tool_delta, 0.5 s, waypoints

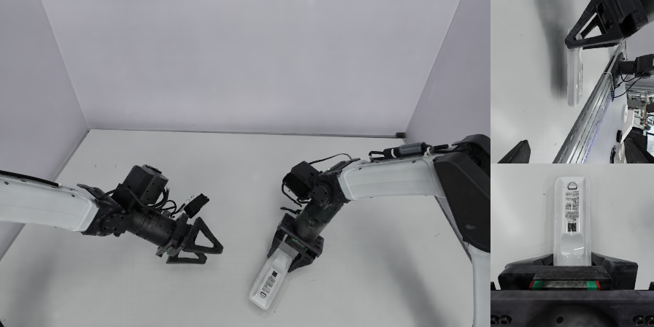R 91 636 407, -47 86 -21, -83 -34 45, 50. L -67 567 375, 85 51 -15, 46 -84 -28, 76. Camera 671, 1 66 76, 100 -2 0

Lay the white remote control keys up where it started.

R518542468457507478489 L514537493445486485501
